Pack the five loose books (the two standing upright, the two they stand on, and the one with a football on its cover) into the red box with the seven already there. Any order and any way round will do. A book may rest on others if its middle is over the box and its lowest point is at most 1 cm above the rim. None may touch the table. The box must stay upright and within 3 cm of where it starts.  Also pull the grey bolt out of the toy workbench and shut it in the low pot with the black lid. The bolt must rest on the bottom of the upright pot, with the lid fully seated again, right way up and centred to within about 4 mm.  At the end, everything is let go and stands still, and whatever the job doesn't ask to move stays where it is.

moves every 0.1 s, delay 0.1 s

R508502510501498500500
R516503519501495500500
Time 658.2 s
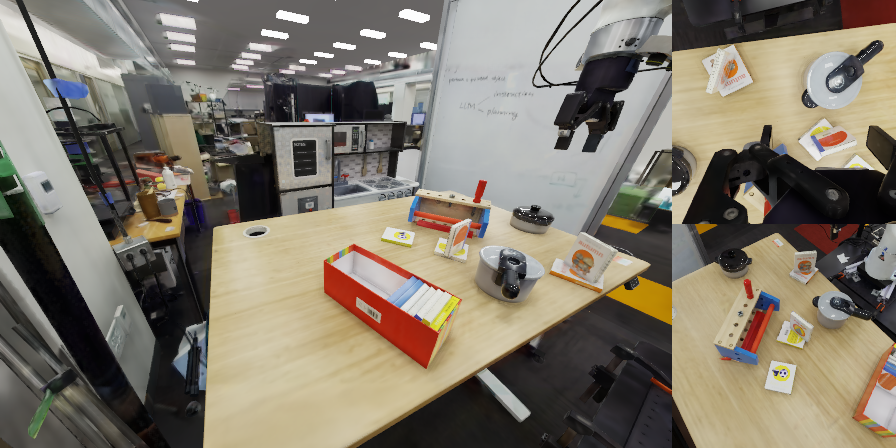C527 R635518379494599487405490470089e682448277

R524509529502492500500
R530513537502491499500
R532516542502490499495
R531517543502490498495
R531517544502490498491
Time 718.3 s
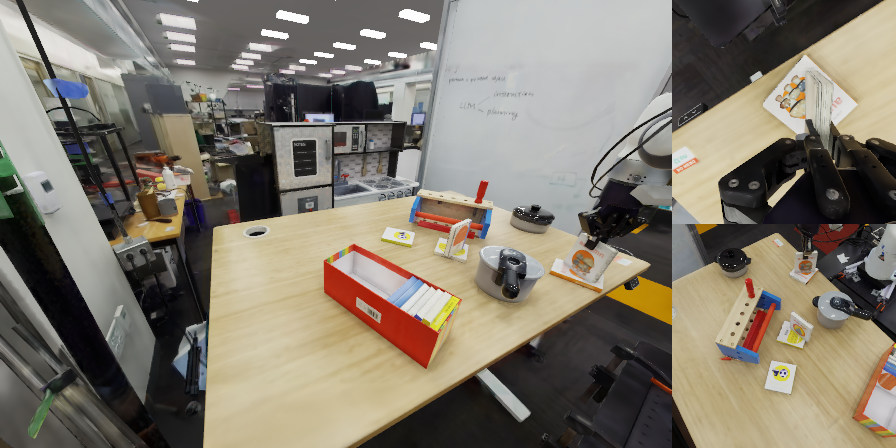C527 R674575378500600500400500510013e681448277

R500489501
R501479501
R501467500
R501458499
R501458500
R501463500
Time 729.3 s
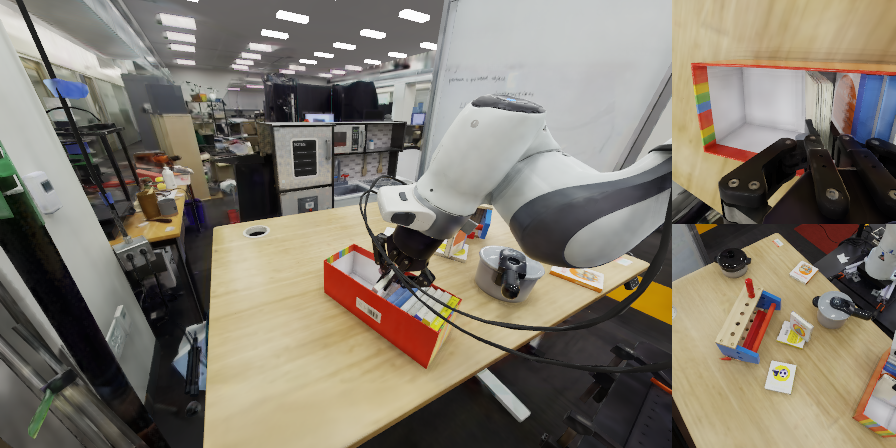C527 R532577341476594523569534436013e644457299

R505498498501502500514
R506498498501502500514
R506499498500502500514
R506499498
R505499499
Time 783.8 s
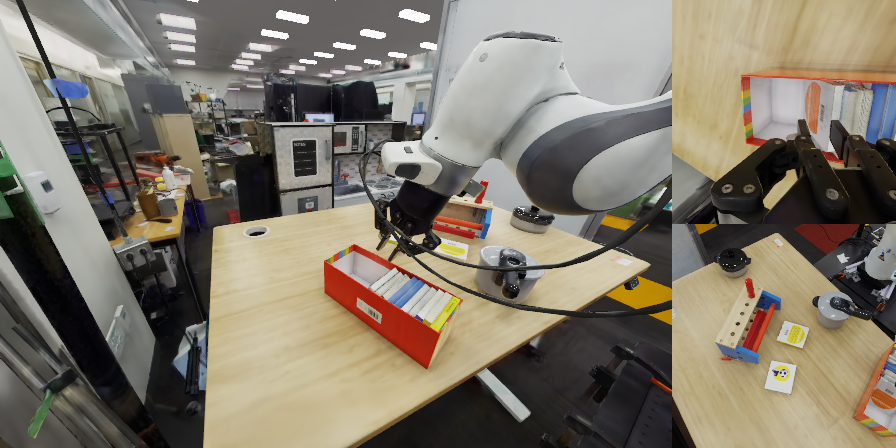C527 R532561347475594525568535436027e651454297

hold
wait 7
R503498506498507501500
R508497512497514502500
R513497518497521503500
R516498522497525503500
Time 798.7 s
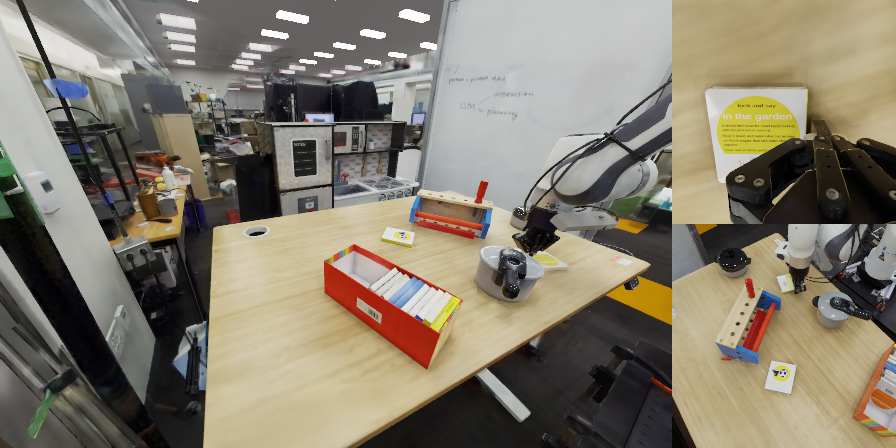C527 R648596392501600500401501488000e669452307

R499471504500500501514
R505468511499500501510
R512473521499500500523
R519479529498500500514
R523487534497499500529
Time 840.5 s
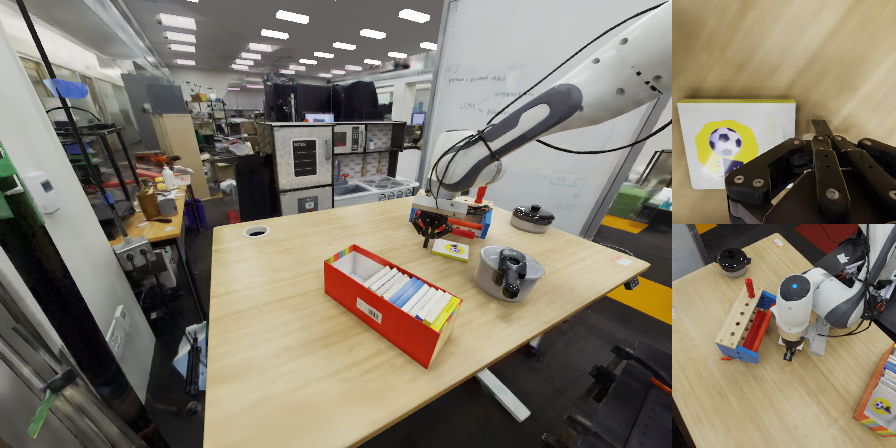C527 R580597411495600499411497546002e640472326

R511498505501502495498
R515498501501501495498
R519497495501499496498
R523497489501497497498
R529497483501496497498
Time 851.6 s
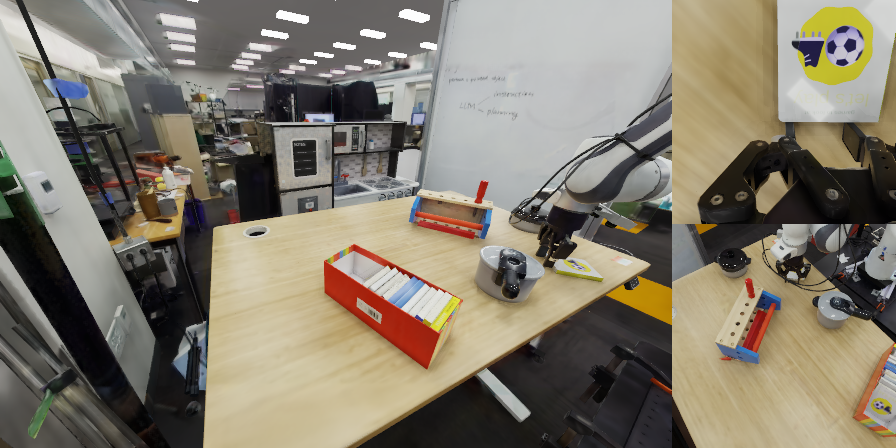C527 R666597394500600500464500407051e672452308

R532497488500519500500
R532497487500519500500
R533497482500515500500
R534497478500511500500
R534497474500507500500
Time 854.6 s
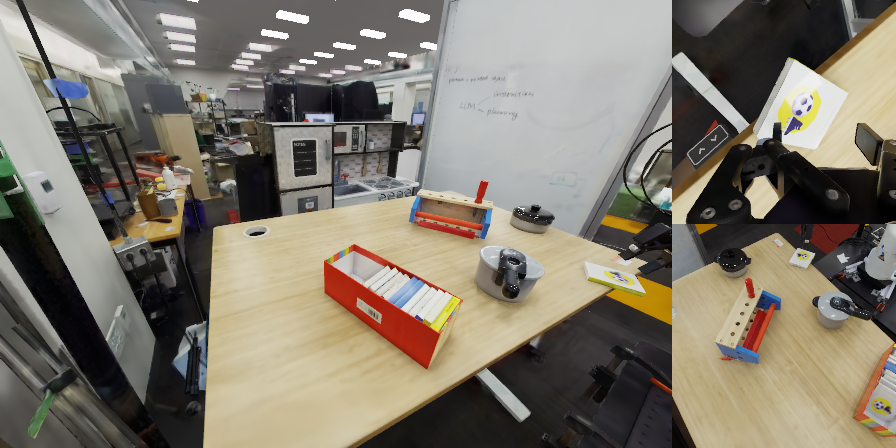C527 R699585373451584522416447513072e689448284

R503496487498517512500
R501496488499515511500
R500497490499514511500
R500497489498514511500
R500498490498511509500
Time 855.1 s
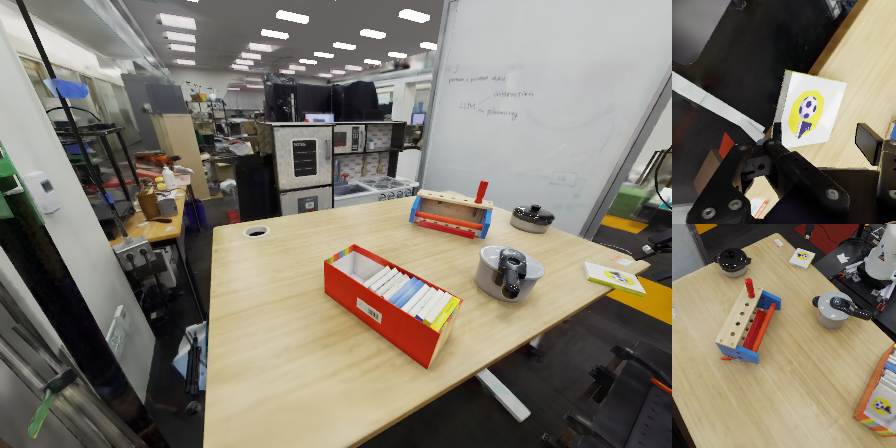C527 R702585370447579532427439530072e691449281

R498500492499513510500
R496502494499514511500
R496502494499511509500
R496502494499507506500
R496501495499503504500
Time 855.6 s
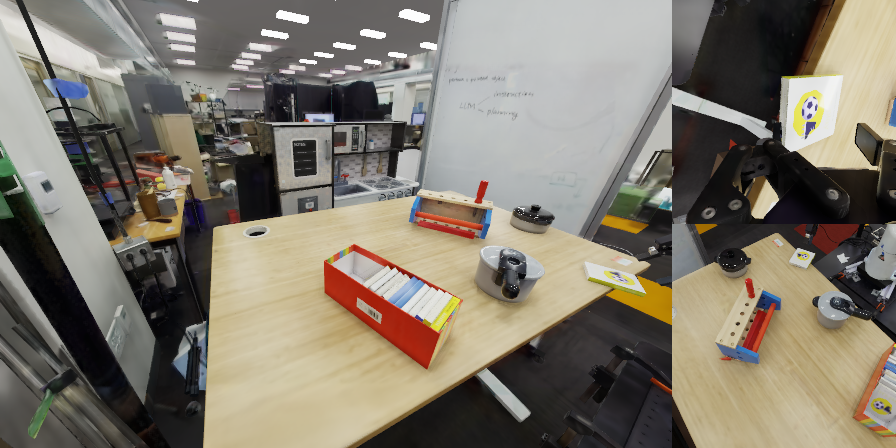C527 R703586369446575539437434540072e691449280

R497500496499501503500
R497500496499501503500
R497500496499501503500
R497500496
R498500497
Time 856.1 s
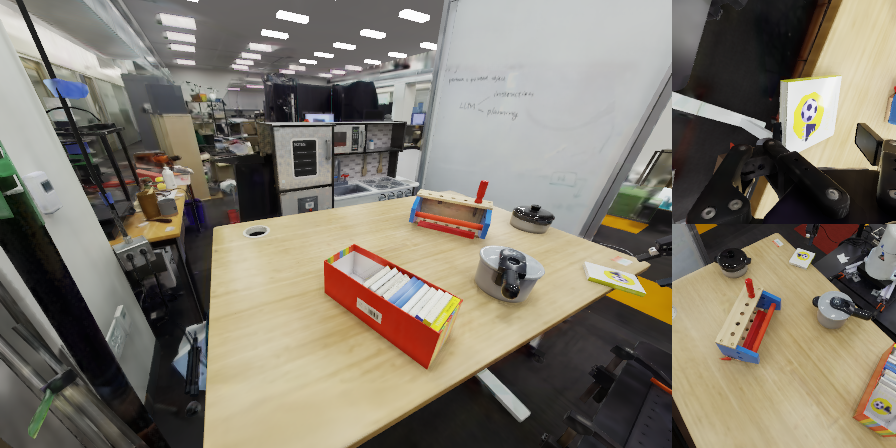C527 R702586369445574539439432542072e691449280

R499500498
hold
hold
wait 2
R497508500
R493517499500501500500
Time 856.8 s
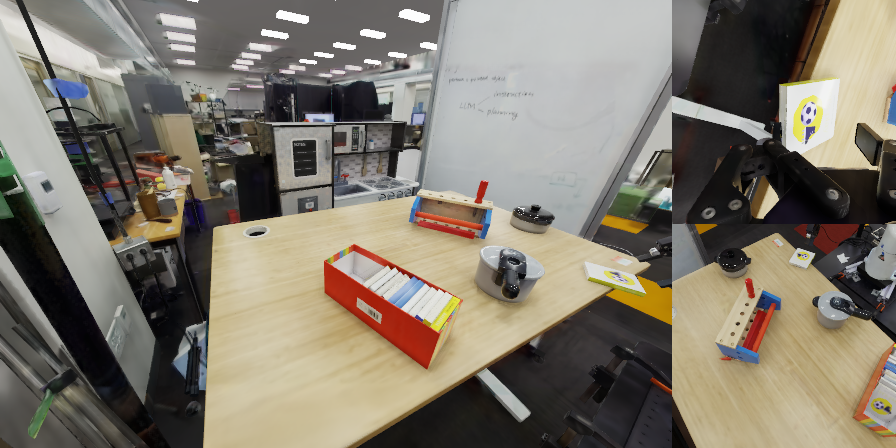C527 R702586368444573539441432542072e691449282

R489524501
R486530503
R484532506
R483531509499498497500
R484527512499498497500
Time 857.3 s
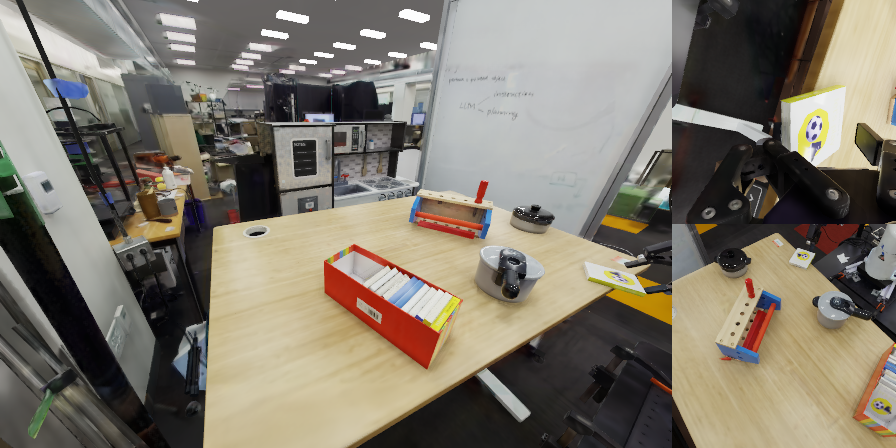C527 R696593369443571542444430544072e690449290

R484522514499498497500
R491515513499497497500
R497510510500497497500
R501506508500497497500
R502504507501498497500
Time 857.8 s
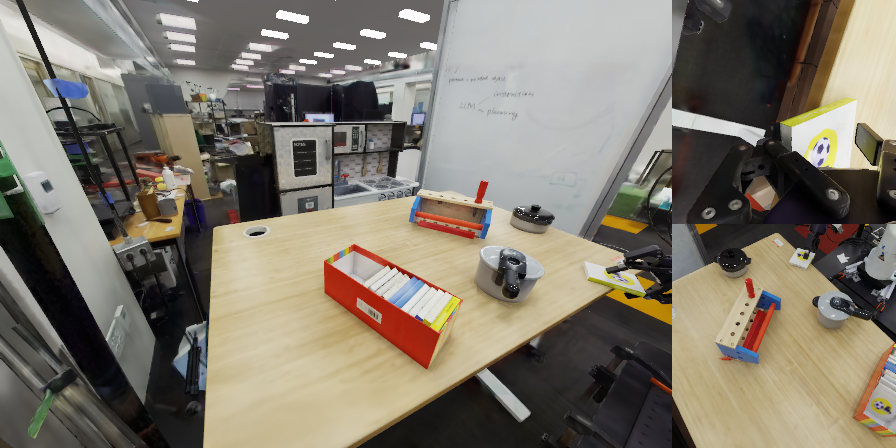C527 R691598371444572540443431545072e687450298

R501496507501498497500
R499488507501498497500
R498480507501498497494
R497474506500499498494
R496471505500500498486
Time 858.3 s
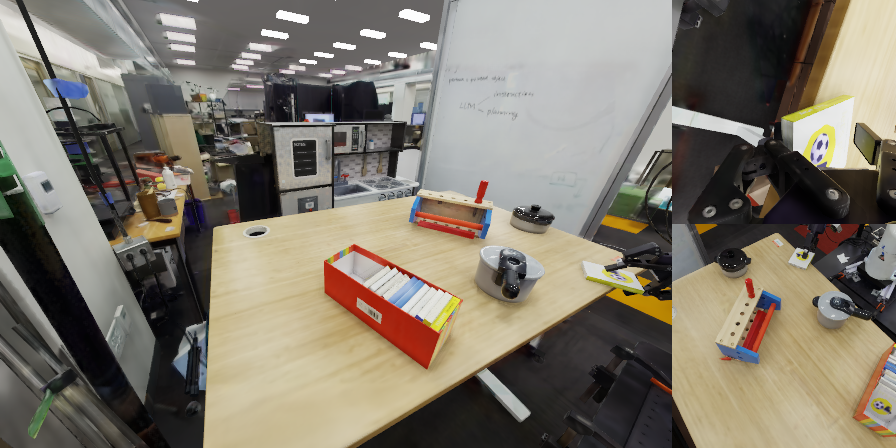C527 R691595373444572540442431543066e688450296

R495471504501500498490
R495478500501500498460
R496486497501500498460
R498493495500500498460
R500497495499500498460
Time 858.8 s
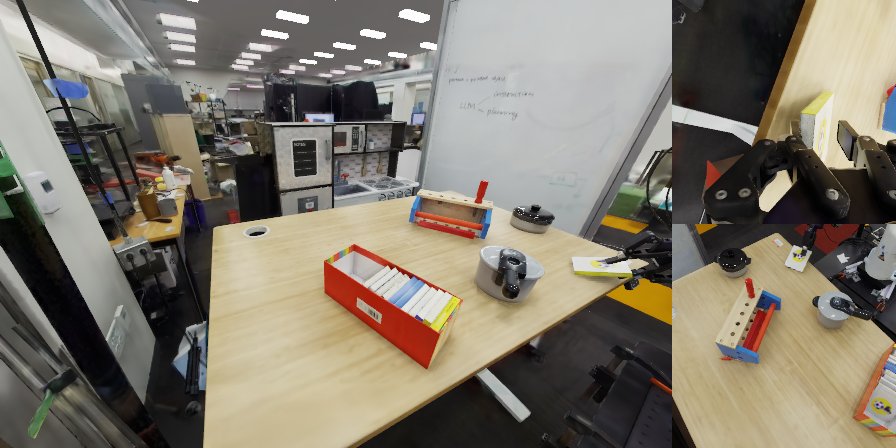C527 R690588375443572541442430542031e690449286

R501498495499500498470
R501499496499500498480
R502501494499500497480
R503504493498500497482
R503505494498500498482
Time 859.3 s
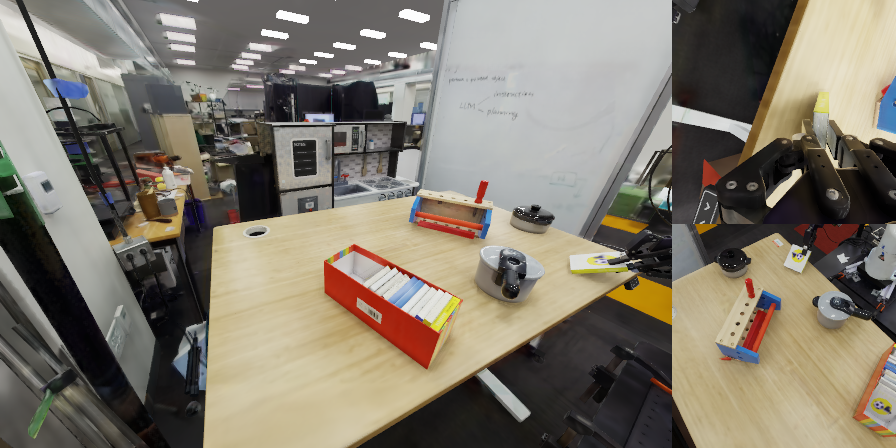C527 R689586375444572541442430542018e690449283

R502506495498500498482
R502507496
R502507496
R502507496
R502507496
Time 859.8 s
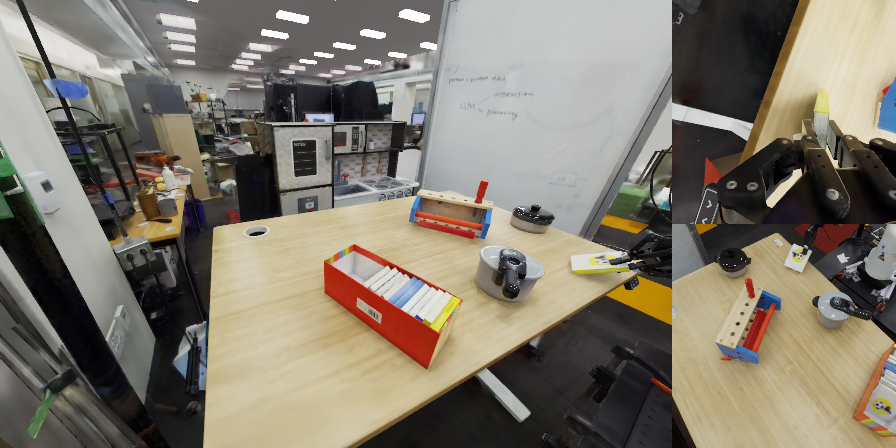C527 R689586375444572541442431543018e690449280

R502496496
R501486496
R501473497
R499462499
R497460502502501502484
R495461503503501503487
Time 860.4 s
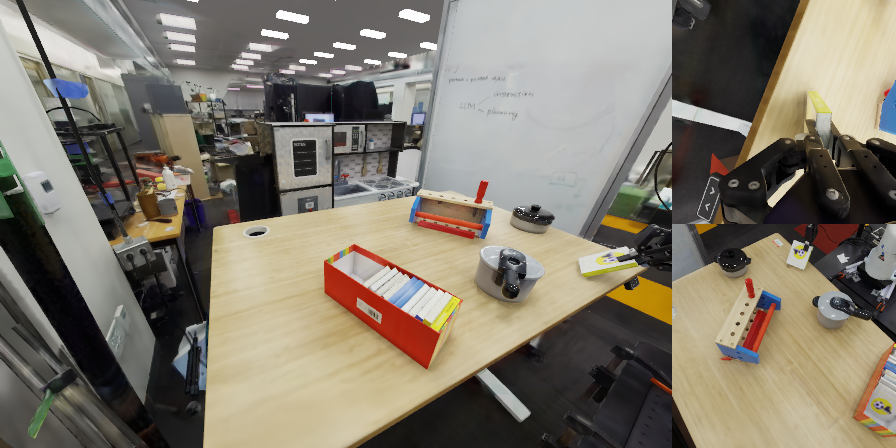C527 R691580373447576537438435545013e690449273

R493469505504501504487
R491476505503500504487
R490483505502500504490
R491487505502500504490
R492488505502500504490
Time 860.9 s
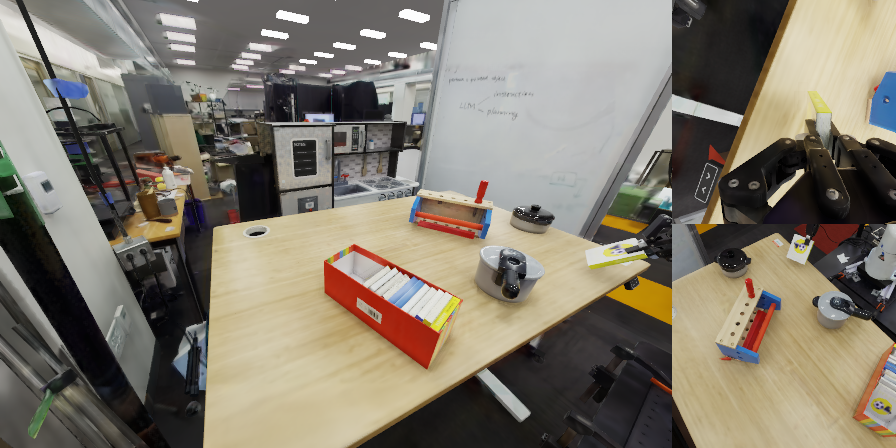C527 R691575373448576539438435544013e689450264

R493488505502500504490
R494489505502500504490
R494491504501499504490
R496493504501500503490
R498496503
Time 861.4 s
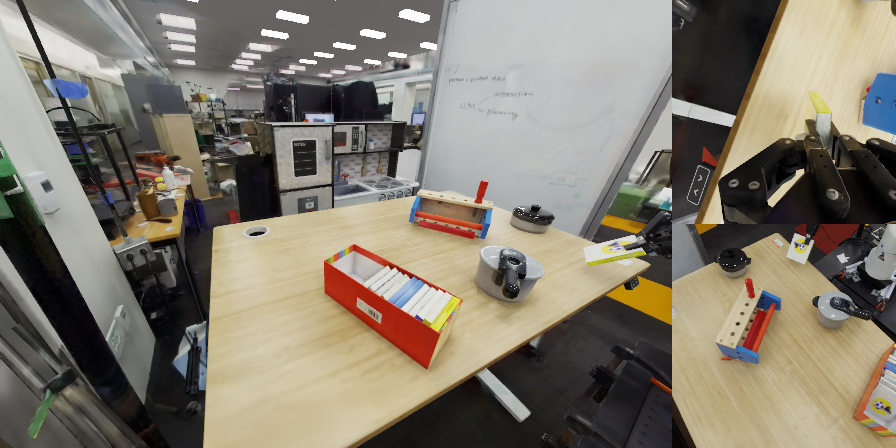C527 R690573373446574540440433543013e689451263

R500498503
R501499503
R502500503
R502500502
R502501501
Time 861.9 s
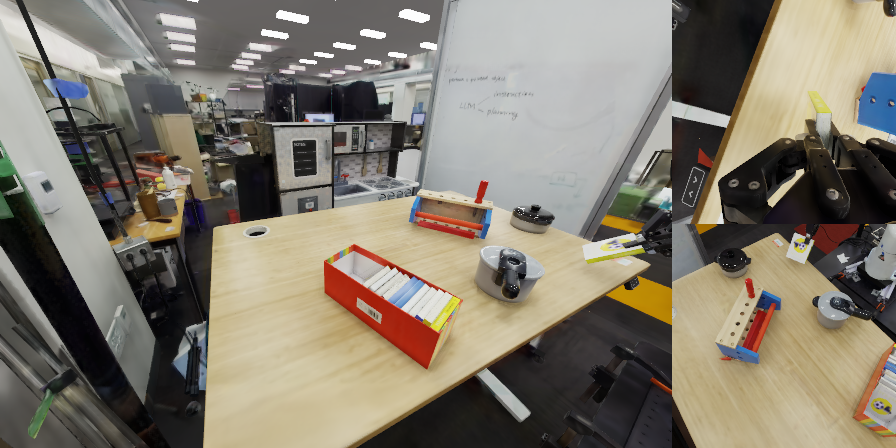C527 R689572374445573540441432543013e690451262

R501502500
R501502500
R501503500
R501502500
R501502500
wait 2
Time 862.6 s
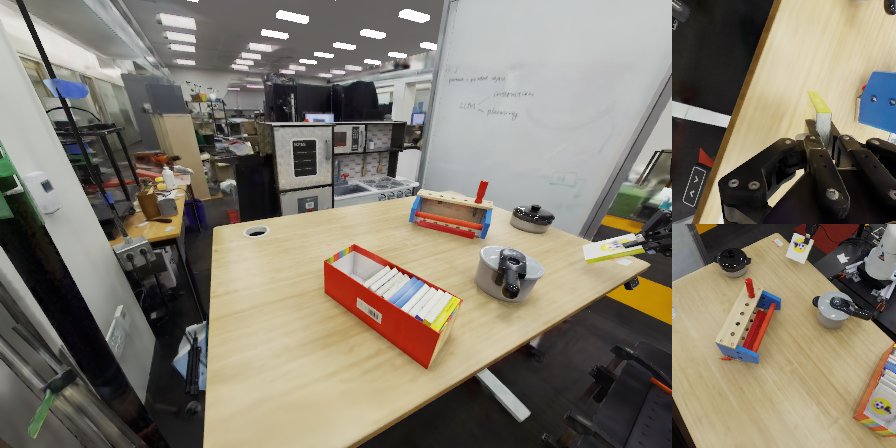C527 R690572374445573540441432544013e689451263

hold
hold
hold
R497486500503494498490
R494472499505488495490
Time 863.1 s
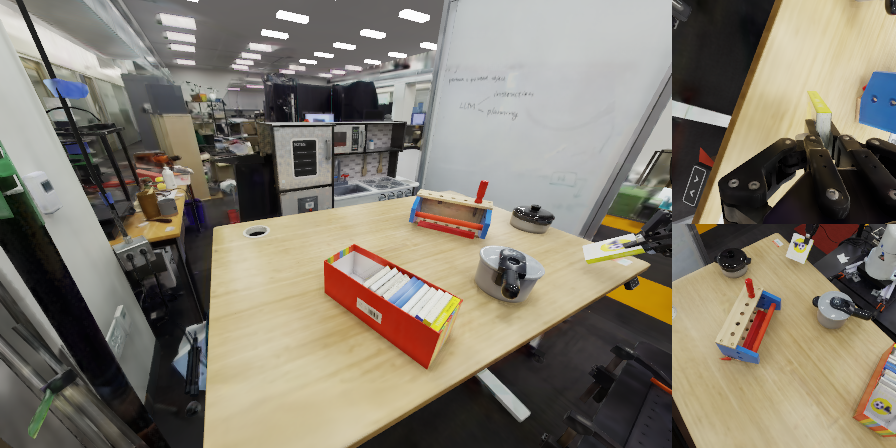C527 R689572374445573540441432543013e689451262

R486462498507483493490
R480456497509481491490
R472458494509481490490
R467463492509482490490
R463469491509482490490
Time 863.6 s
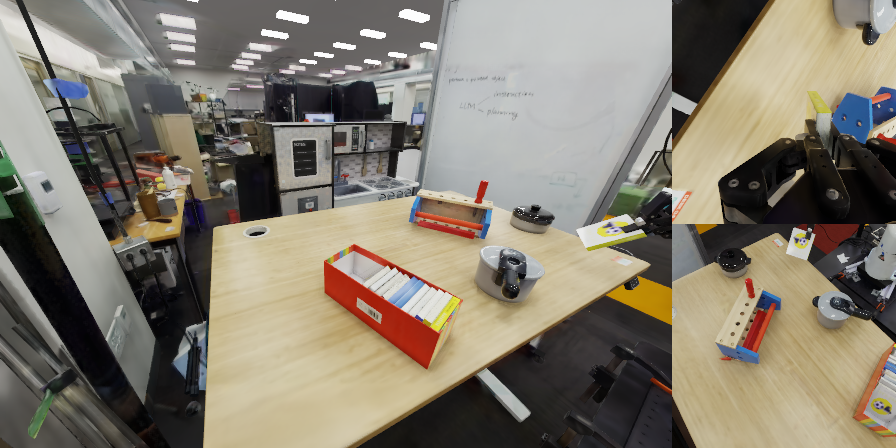C527 R681559375441574534428434519013e688453254

R461474489509482490490
R458480489509482489490
R456483488509481489490
R455486488510481489490
R455488488510481489490
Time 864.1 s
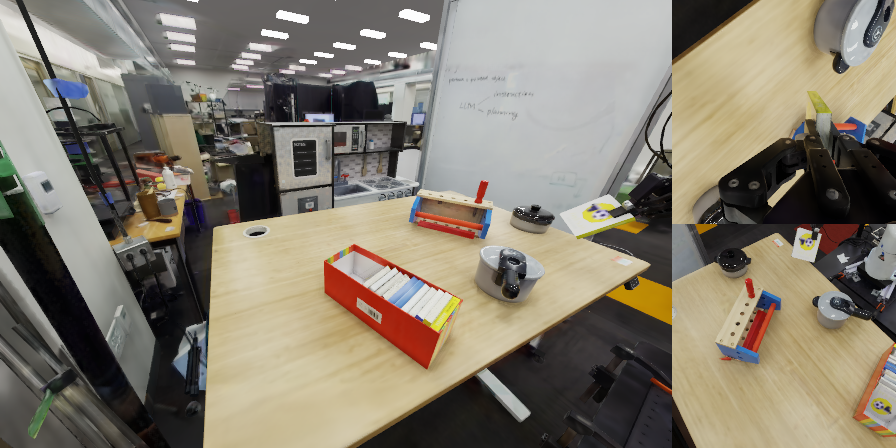C527 R668550374441575529421439497013e687456246

R455490489510481488490e504511480
R456492490510481488490e505510484
R457494491511481488490
R458495493511481489490
R458495495512482489490
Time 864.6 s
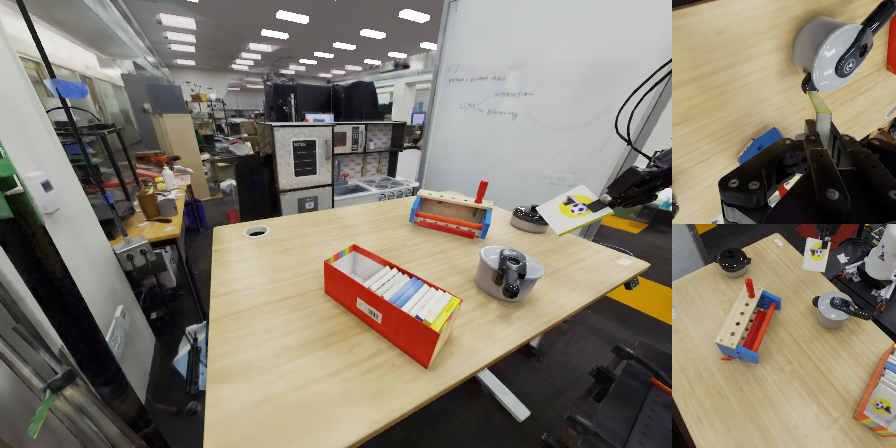C527 R648545370442579521420450467013e690458243

R458495497512482489490
R458495499512483489490
R458494500513483489490
R458494502513482489490
R458495503513482489490
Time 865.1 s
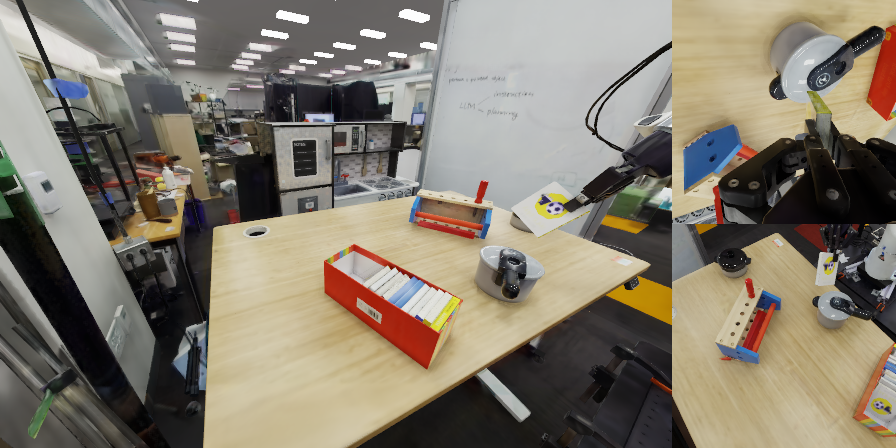C527 R630544367446582517427464442013e693458245

R458496505512482489490
R457497506512482489490
R457498507512482489490
R457499507512482489490
R456500507512482489490
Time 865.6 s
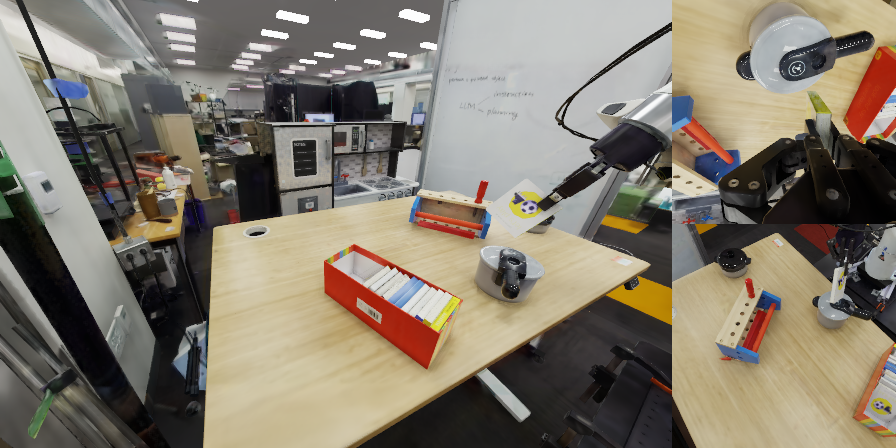C527 R613542365450585514441478422013e692455251

R456499508513482489490
R455499508513481489490
R454499508513481489490
R453499508513481490490
R453499509513482490490
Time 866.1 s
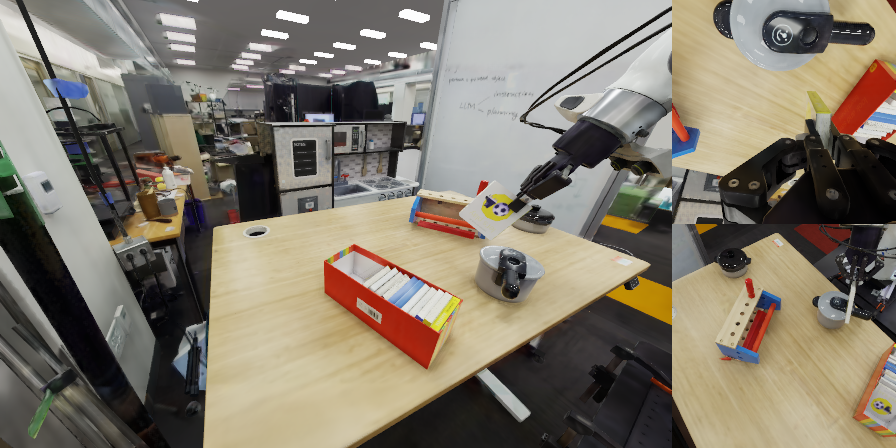C527 R598542363455589513459492409013e688451259

R452499509513481490490
R452499509513481491490
R450499508513481491490
R450499508513481492490
R449498508513481492490
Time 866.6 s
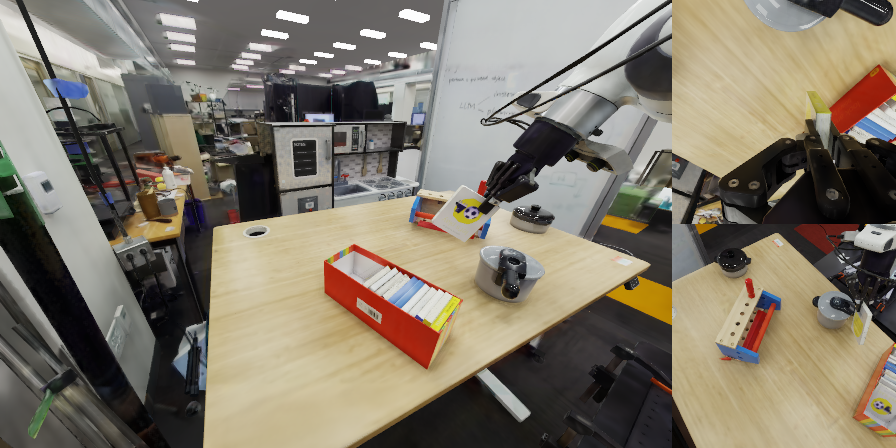C527 R580543362463592513485508401013e679448270

R448498508513481492490
R447498507513480492490
R446498507513480493490
R445498507513480493490
R445499506513480494490
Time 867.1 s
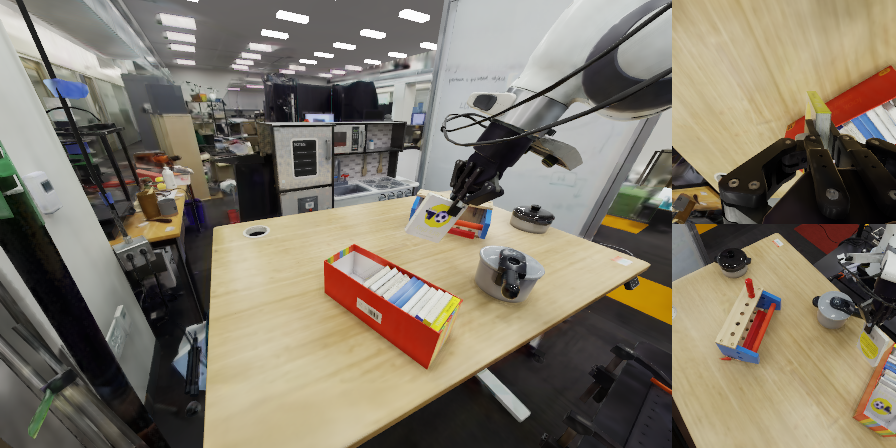C527 R563545361470594515511519403013e670448279

R444499506513480494490
R444499505512480494490
R443498504512480494490
R442498503511480494490
R443499502511480494490
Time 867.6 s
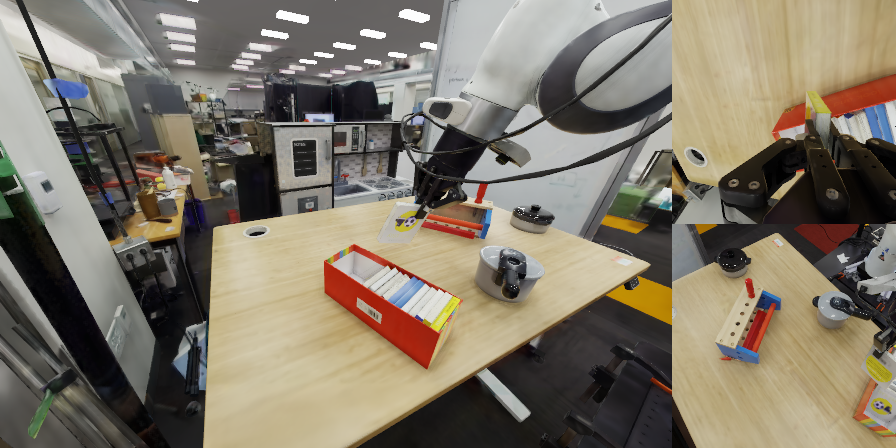C527 R548547361474594520535528411013e661450289

R445499501510481493490
R457497502508486495490
R461497502508487496490
R465496502508488497490
R467495500508488497490
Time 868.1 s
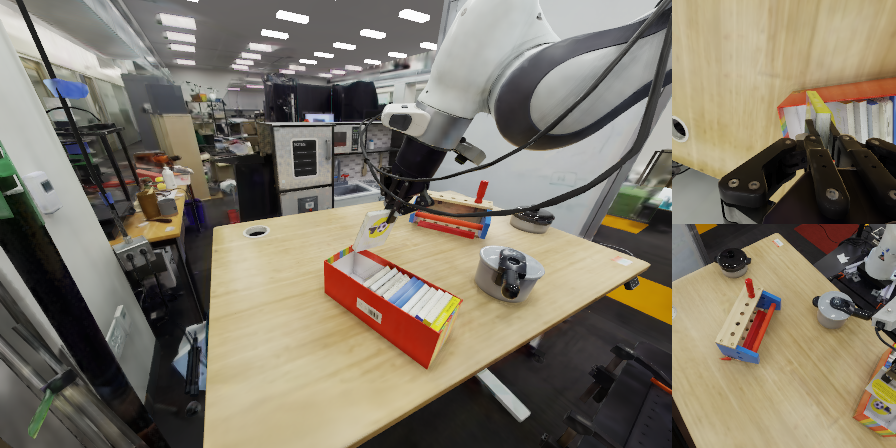C527 R533549361477595523554532422013e652454299

R469494499507489497490
R473494498506491498490
R476494499506492498490
R479494499505493499490
R480493499505494499490
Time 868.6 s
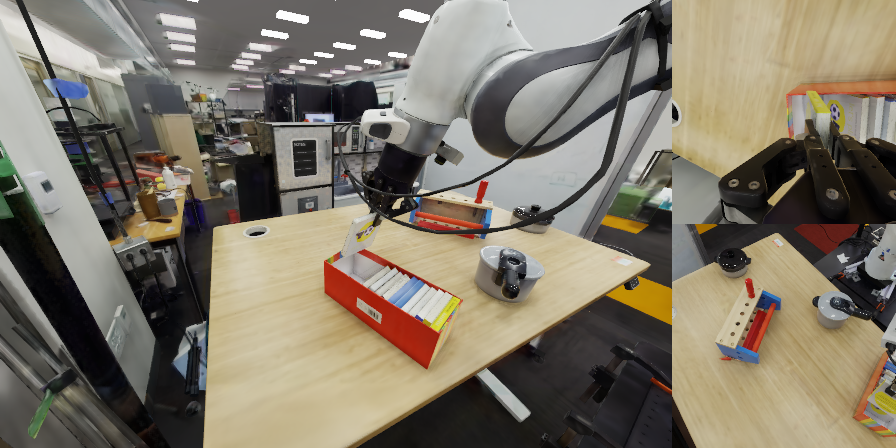C527 R526551361479594525563533430013e647457303

R481493498505494499490
R481493498506494499490
R483492498505495500490
R486491498505496501490
R488490499504497501490
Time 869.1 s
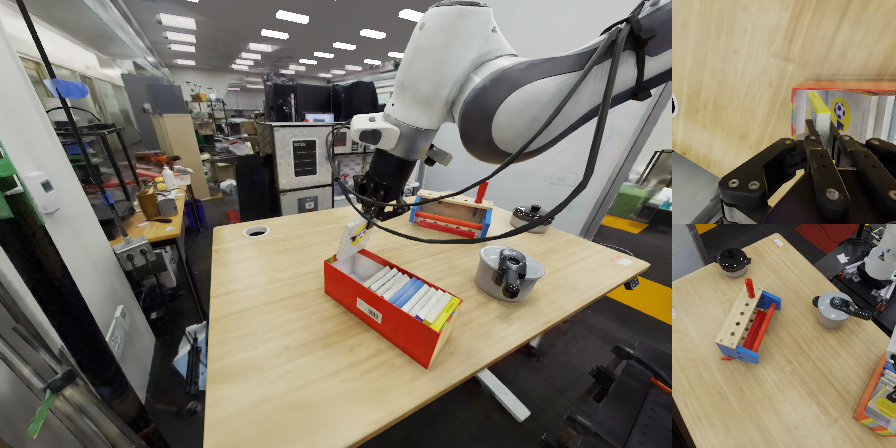C527 R523553361480594526567533434013e644458305

R490489499504497501490
R490489498504498501490
R491489498504498501490
R492490497503499501490
R495494497
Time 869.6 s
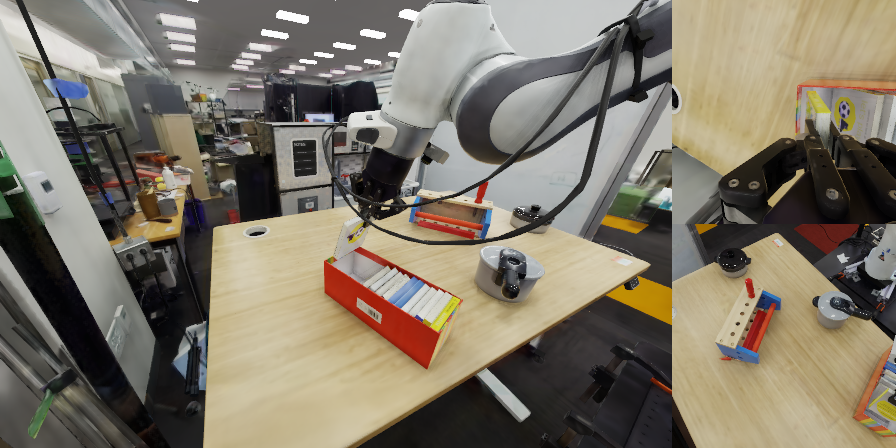C527 R521551361479594527569534436013e644459305

R498497499
hold
hold
hold
hold
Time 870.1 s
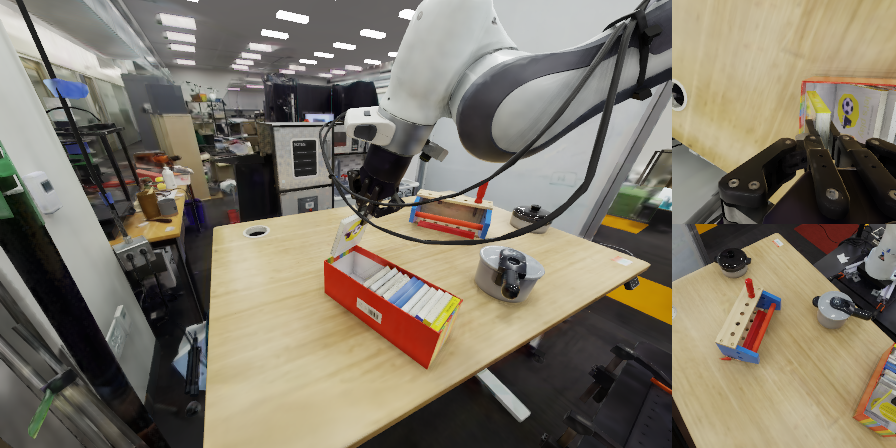C527 R520550360478593529569535436013e643459305

hold
R501503501
R501505503
R501505503
R501504503
R501503503
R501501503
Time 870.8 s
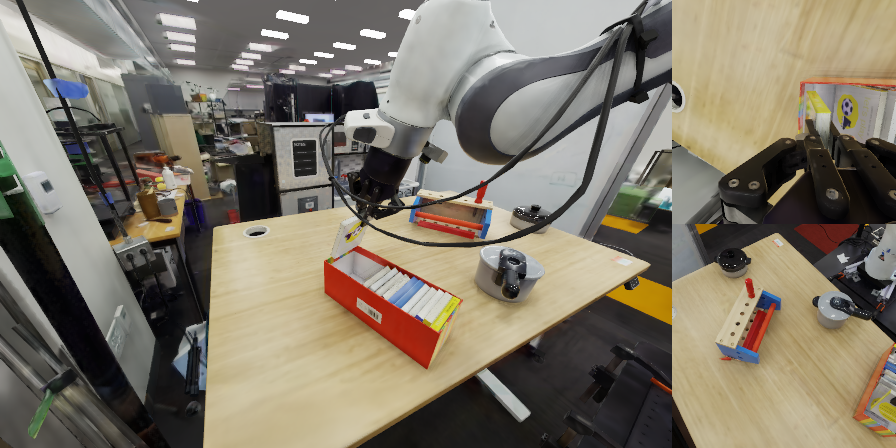C527 R520551360479593528568535436013e643459306

R500508503
R500515502
R499525501
R498532500
R499539498
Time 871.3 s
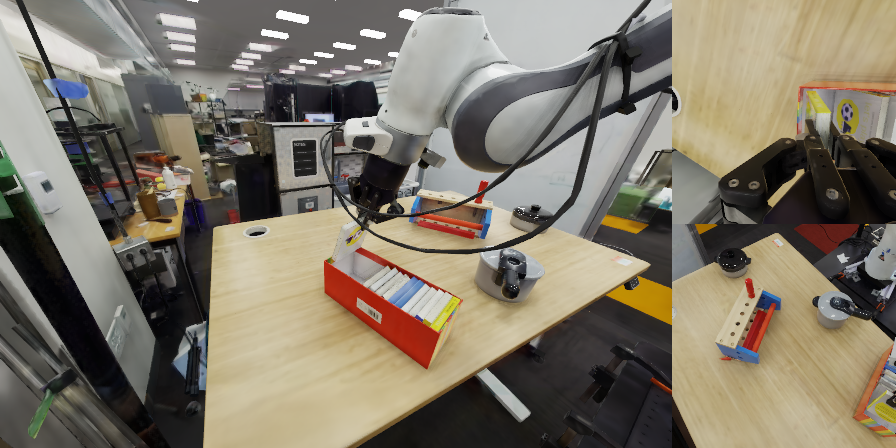C527 R520556362480594529568534436013e642461307

R499543497
R500545495
R500545494
R503539490
R506533488
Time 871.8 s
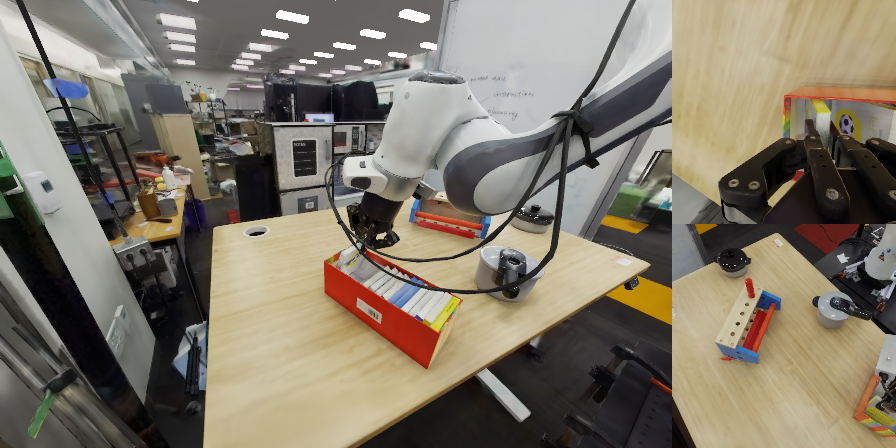C527 R521571362480594528568534436013e638464311

R506519489
R505508492
R503501494
R503500494
R503500494500500502514
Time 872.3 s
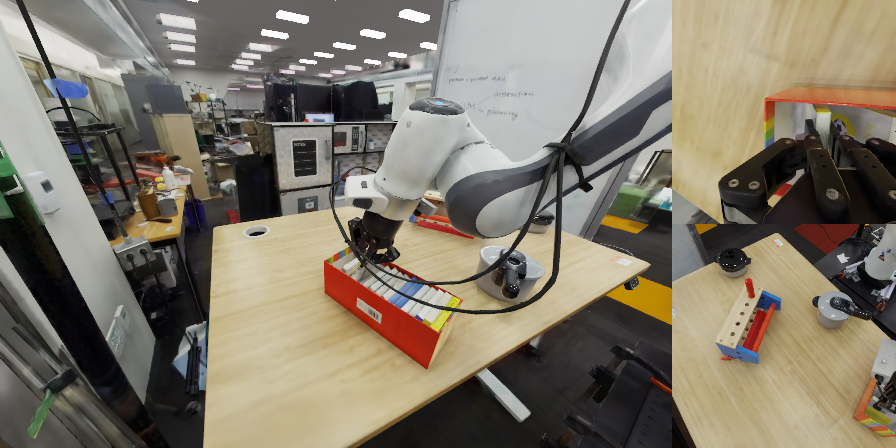C527 R522578360479594528568534436013e636465312

R503500495500500501514
R504499495500500501513
R503499497500500500512
R502498499
R501498501
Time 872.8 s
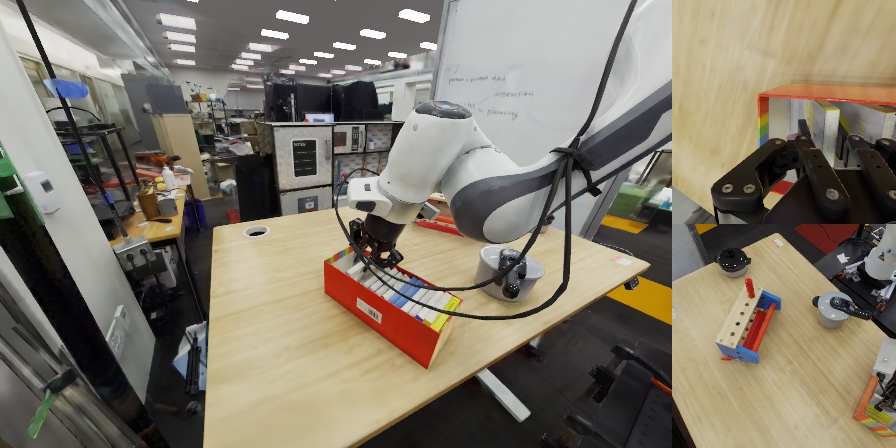C527 R522578359478593528568535436027e637465311

R501498502
hold
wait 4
R503491495
R507481491
R509464488500500500509
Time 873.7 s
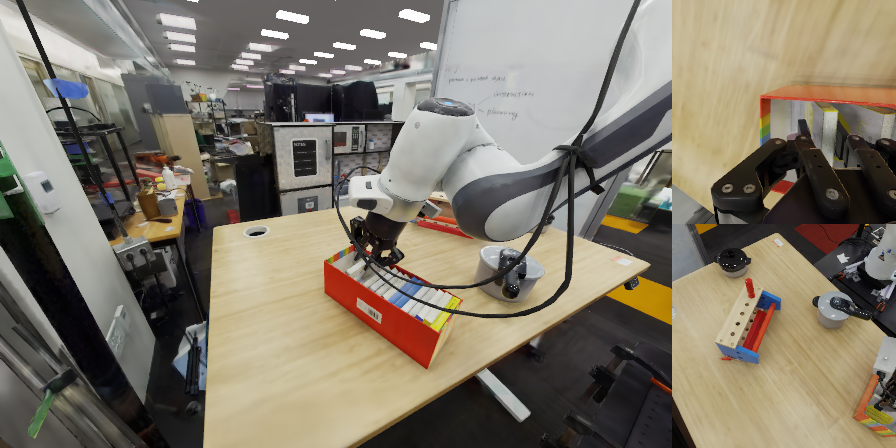C527 R522577359478593529568536436027e638464310

R511450486500499499509
R511439489500499498540
R511434493500498498534
R509438496500498498540
R507443498499498498539
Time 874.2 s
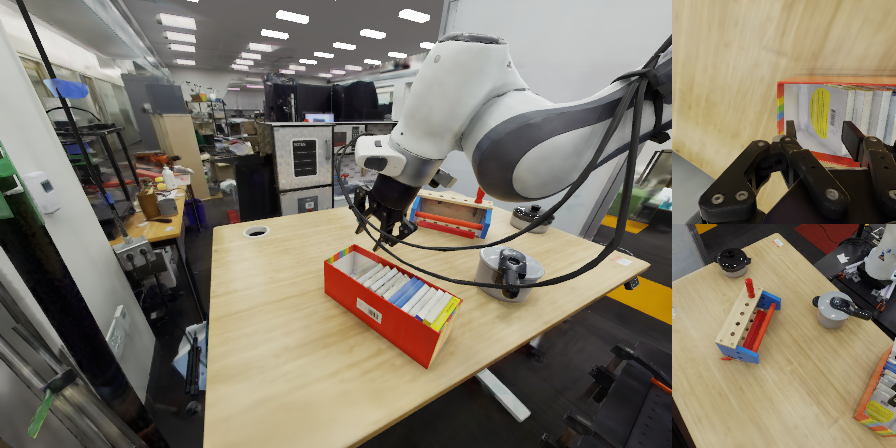C527 R524555356477593530566537435059e645457302

R504455499499498498529
R500464500498498498519
R499479501498498498509
R497490501498498498500
R497498501498498498500
